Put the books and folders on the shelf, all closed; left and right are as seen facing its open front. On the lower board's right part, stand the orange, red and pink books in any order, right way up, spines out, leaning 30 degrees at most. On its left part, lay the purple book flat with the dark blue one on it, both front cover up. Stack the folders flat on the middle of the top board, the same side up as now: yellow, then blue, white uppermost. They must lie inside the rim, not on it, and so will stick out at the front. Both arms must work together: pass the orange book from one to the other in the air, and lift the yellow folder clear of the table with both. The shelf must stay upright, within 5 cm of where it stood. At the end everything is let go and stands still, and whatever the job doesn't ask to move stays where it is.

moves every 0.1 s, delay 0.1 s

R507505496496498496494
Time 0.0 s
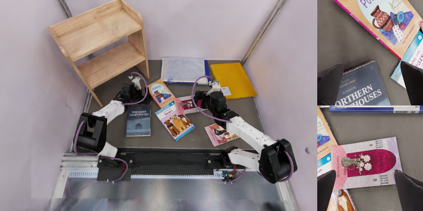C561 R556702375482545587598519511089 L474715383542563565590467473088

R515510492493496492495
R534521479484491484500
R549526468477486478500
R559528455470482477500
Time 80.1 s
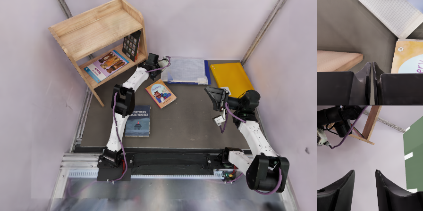C561 R551657360403499526489411457031 L487718433524577559559537428001

hold
hold
hold
hold
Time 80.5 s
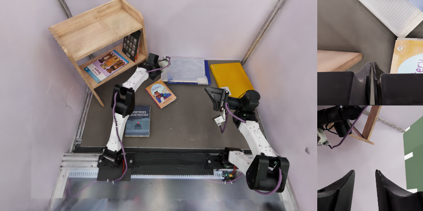C561 R551657360403499526489411457031 L487719433524578558558536427001

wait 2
R497503500494499501500 L499504498
R493507499489499502500 L498510496
R485516498475498504500 L497519498
R479523497462499505500 L496527499
R474532496449502504500 L497526501
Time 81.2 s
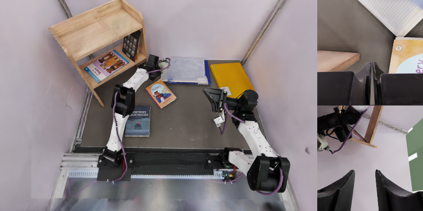C561 R549659359403500523491408462031 L487721432524578558558536427001

R473539496440505502500 L498527503
R474542493436510498500 L499526500
R476546490433514494500 L500524497
R479550485434519488500 L504518491
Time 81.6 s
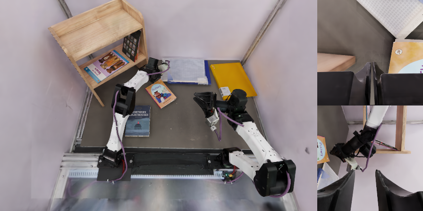C561 R538669355402510519493401515031 L487728432524578558559536428001

R483552480435523482500 L508513488501502500500
R488554475439528475500 L511509485500490497500
R494555471442532470500 L513503484500479494500
R500557467449536464500 L516503476497464490500
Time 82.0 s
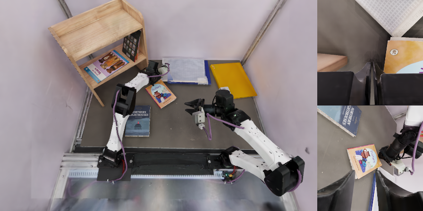C561 R528681346409537518484427567031 L486732431522578559562536430001

R505556464456539460500 L517504467495454487500
R510550462468542457500 L516504462493446484500
R513544463478543456500 L513504459492441484500
R515538464493543458500 L511505456491439483500
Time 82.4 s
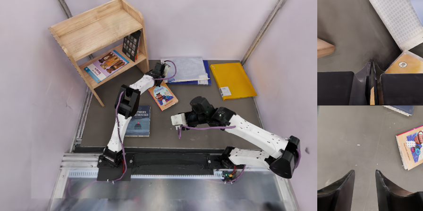C561 R523698331436576513483469593031 L492732426507577564588526460001

R516534466505542460500 L510505457491437483500
R515530466519538464500 L506507461494438485538
R514525467529534468500 L501509462494440487538
R512521470539527477500 L498510465495453492540
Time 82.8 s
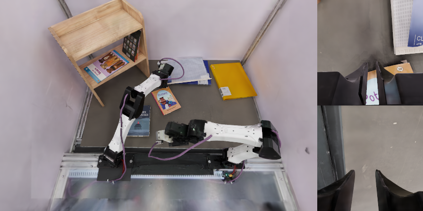C561 R524711314479594525495473596031 L498731417489582557599506511025

R511516473545520484500 L499510467495465496540
R510510480545513493500 L500509470495480500540
R506505486542507499500 L501509472494489502525
R503498495534504504500 L501510472493496504506
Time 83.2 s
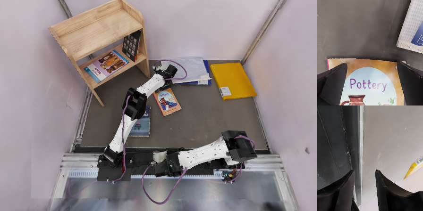C561 R526720301503584554495446584031 L500730412480584550591497541078

R500493500528502506500 L502511469491499503500
R498489506519501506500 L508511462489503503500
R497487508514501505500 L512511456488505502500
R498487509510500503500 L519511446487507502500
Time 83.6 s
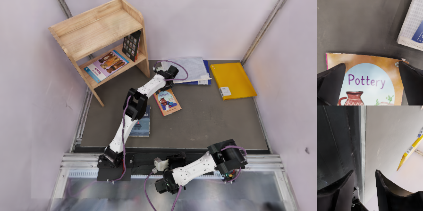C561 R527723297503568573498427568031 L502730410478584550589497545083

R498488508508500501500 L524511437487510501500
R498489508507499500500 L527511432488511501500
R498490507507499500500 L528510431489512501500
R499492506506499500500 L527510435491512501500
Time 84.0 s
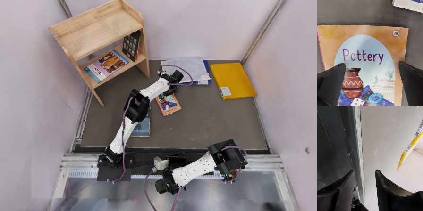C561 R527722298502566576500424566031 L508731398482586547593500537083

R500495505504499499500 L525509438493512501500
R500497503 L523509438494512501500
L522509437494512501500
L521509436494513501500
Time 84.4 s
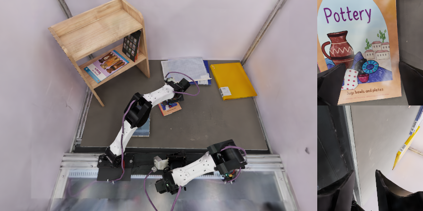C561 R527720300502562578499422562031 L517731385487587547596500526083

L519509436494513501500
L517508437495513501500
L516508437495514501500
L512508443495512501500
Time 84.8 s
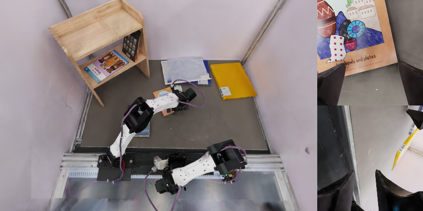C561 R527720300502562579499421562031 L523731372492587548599501515083

L509508449495511501500
L504504461497508501500
L498503468497507502500
L495503474498505502500
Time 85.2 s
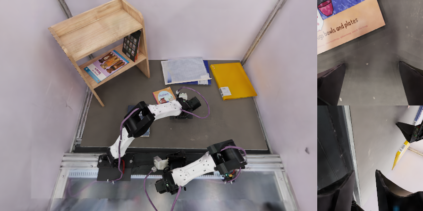C561 R527720300502562579499421562031 L529732359499589546600500503083

L494502478498504502500
L493501482498503503500
L492500484498502503500
L492499487498502503500
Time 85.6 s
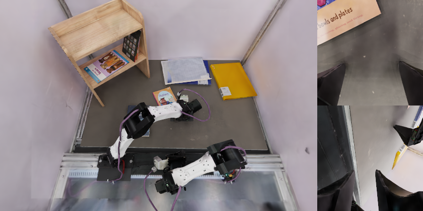C561 R527720300502562579499421562031 L530732356500589546600500500083

L491497488498502503500
L492492491498502503500
L492488495498502503500
L492477496498502503486
L492466500499501502486
L496455510500498493490
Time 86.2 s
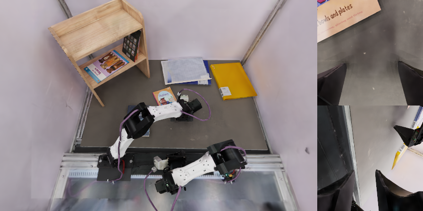C561 R527720300502562579498421562031 L530730355500590544600500500075

L497449519500495484500
L498435533501492471500
L503422543502490460500
L508414547504492453472
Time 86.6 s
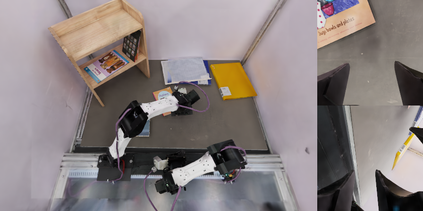C561 R527720300502562579499421562031 L530718362512590542599484506069

L511416544505495450472
L513420541507500450480
L514421539509503450500
L513420535512507453500
